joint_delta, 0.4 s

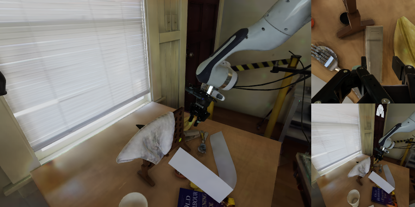R joints -26 25 1 -119 45 144 69, 577 -194 103, 29 34 -89, 76 -65 0, 46. Camera 424 521 597, 41 -79 -46, -90 -44 -6

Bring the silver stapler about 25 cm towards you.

R500541517519524522484501
